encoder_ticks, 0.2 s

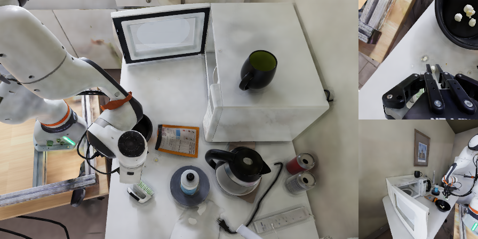R joints -28 3 -15 -159 4 149 14, 240 -221 73, -14 17 -98, 87 49 -5, 15. Camera 357 -515 960, 11 45 -89, 97 -24 0
1732,2078,1878,244,2094,3749,2204,15

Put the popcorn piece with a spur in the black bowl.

1770,1977,1922,186,2026,3696,2379,12
